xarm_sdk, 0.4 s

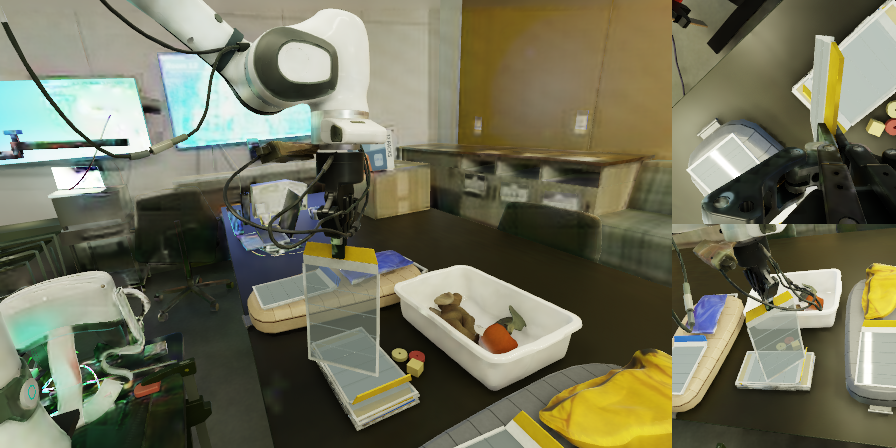R 488 26 341, -9 -3 -100, 68 73 -9, 4. Camera 299 -452 546, 34 89 -29, 92 -38 -7
arm.set_servo_cartesian([487.6, 26.5, 340.8, -175.0, -2.5, 136.8])
arm.set_gripper_position(34)

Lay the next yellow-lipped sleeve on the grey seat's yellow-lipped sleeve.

arm.set_servo_cartesian([457.5, -46.6, 351.3, -171.5, -2.6, 120.2])
arm.set_gripper_position(0)
